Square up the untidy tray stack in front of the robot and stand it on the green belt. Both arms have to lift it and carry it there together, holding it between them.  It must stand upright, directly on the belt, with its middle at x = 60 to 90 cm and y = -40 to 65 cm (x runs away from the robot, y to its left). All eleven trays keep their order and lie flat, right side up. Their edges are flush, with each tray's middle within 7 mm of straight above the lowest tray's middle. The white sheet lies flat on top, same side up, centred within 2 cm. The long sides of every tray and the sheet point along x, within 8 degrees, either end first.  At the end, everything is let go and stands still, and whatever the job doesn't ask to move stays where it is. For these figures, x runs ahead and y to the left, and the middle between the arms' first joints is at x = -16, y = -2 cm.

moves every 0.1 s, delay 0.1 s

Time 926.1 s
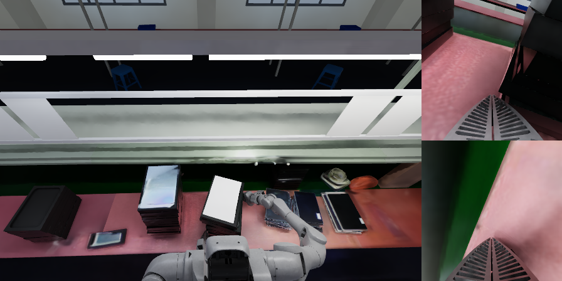C548 R556846411458579544540560430000e614742298 L492842341503555583596476512000e441744223

R500500500500500500500 L500500500500500500500
R500504496 L511502495
R496501500 L500502498
R496501497 L496501500
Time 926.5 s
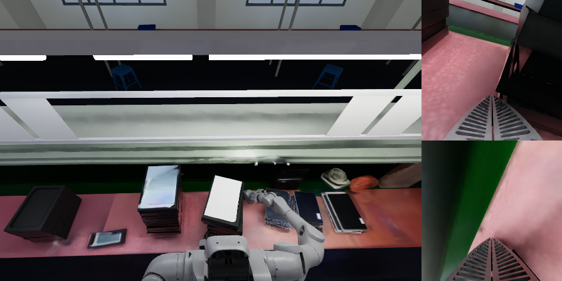C548 R557846413457579544540560431000e612742300 L493841341504555583596475511000e442744223

R496501497 L498501499
R497501497 L498501499
R497500497 L498501499
R498500498 L498501499
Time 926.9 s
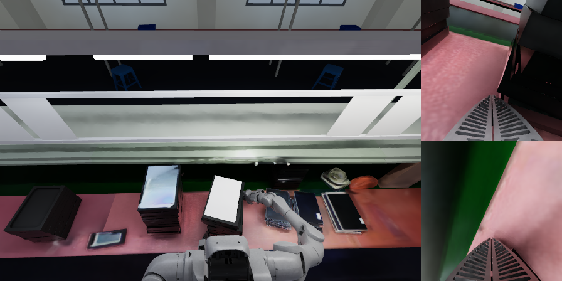C548 R556846412457579544540560430000e612742300 L493841341504555583596476511000e441744223

R498500498 L499501499
hold
hold
hold
